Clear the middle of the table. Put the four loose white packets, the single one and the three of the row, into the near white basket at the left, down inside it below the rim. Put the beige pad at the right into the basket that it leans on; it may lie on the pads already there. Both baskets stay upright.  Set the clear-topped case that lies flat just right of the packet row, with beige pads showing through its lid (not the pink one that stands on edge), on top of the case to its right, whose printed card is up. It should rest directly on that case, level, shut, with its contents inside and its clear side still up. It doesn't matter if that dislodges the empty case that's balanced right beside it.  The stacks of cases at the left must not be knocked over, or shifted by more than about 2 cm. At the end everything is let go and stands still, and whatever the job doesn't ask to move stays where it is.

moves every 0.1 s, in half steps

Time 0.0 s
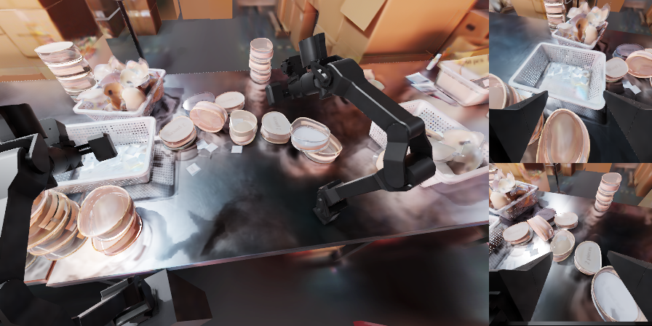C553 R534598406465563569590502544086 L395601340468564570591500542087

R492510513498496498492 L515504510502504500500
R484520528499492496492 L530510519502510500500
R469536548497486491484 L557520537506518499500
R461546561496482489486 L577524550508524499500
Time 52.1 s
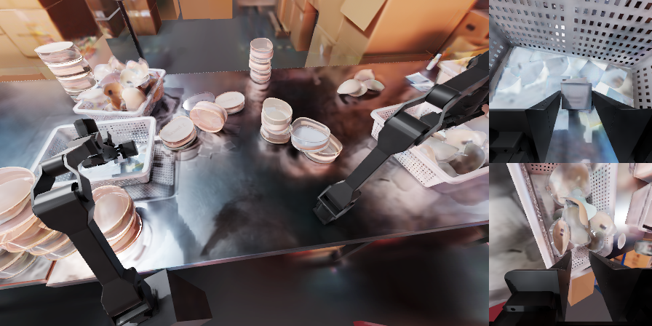C553 R675612377546588514587452511027 L371659387478580555593500537046

L498520502
L500508500500500500521
L502504500498500498521
L502504498498500498512
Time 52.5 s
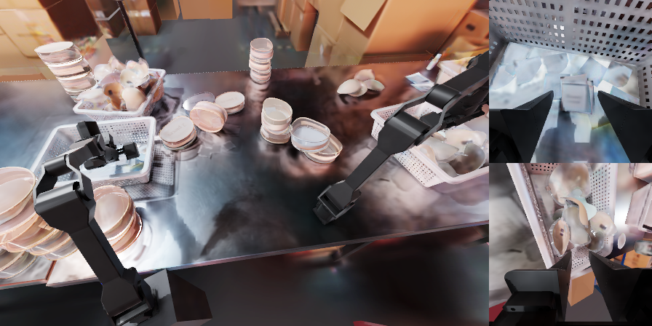C553 R675612377546588514587452511027 L371661387479581555593500537068

hold
hold
hold
hold
L501480496502500502500
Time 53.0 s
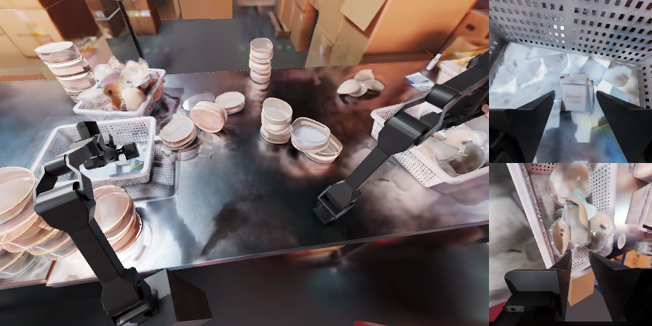C553 R675612377546588514587452511027 L371661387479581555593500537065

L503460490504500503500
L509426483508500503500
L513404478510500503500
L516386474512500504500
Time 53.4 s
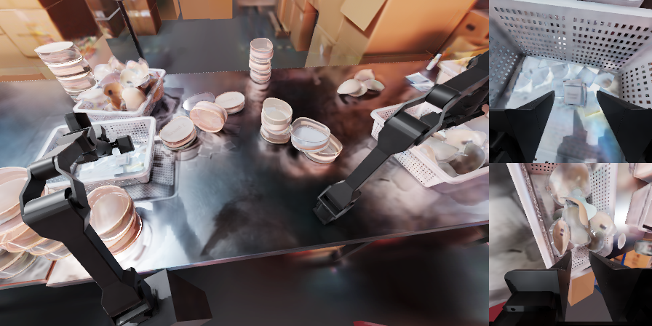C553 R675612377546588514587452511027 L373645383476577559593500537065

L516380472512500504500
L514398476510500503500
L513416482508500503500
L508446489
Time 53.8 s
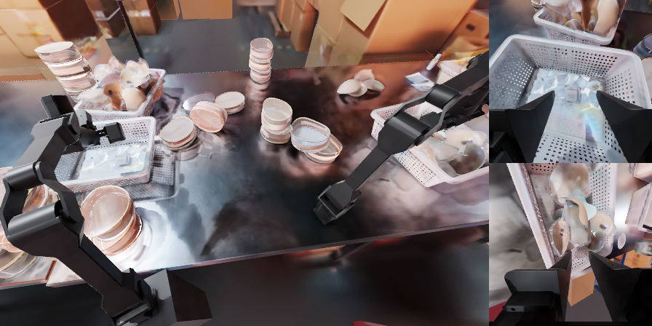C553 R675612377546588514587452511027 L375626379475573564593500537065

L505466493504500501500
L503486496
L502496500
hold
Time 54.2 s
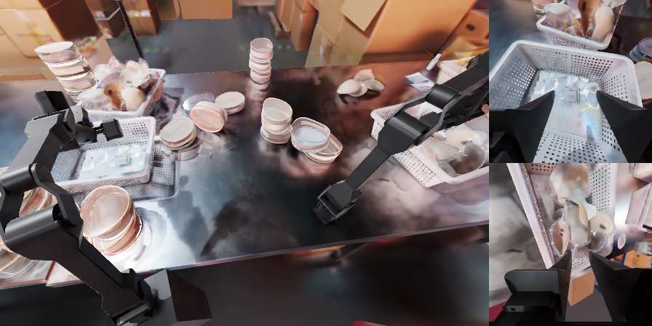C553 R675612377546588514587452511027 L375623378474572565593500537065

hold
hold
hold
hold
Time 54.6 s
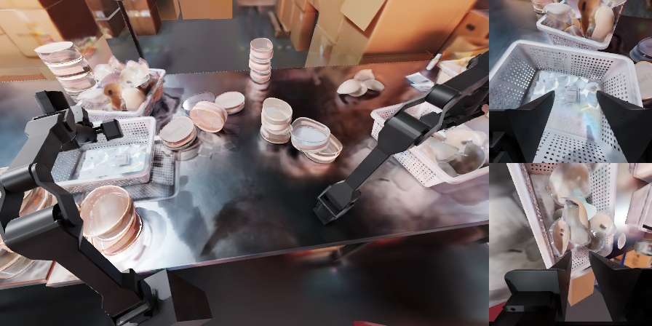C553 R675612377546588514587452511027 L375623378474572565593500537065

hold
hold
hold
hold
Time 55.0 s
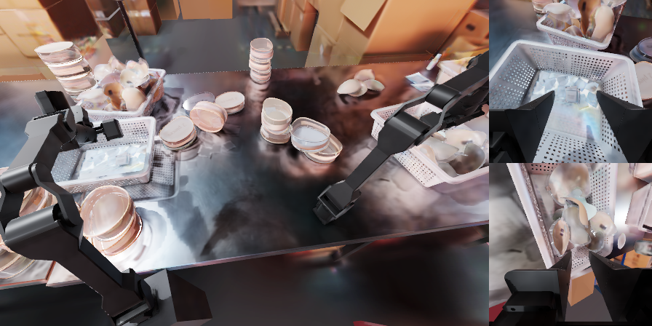C553 R675612377546588514587452511027 L375623378474572565593500537065

hold
hold
hold
hold
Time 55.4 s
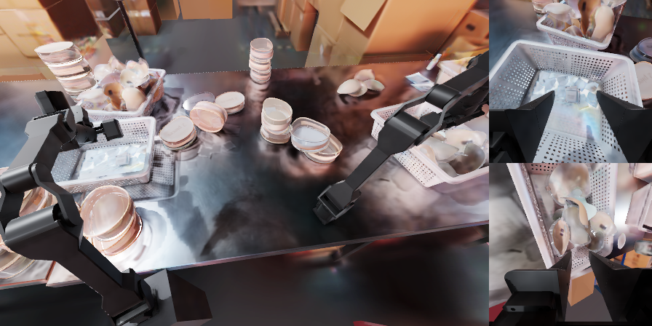C553 R675612377546588514587452511027 L375623378474572565593500537065

done
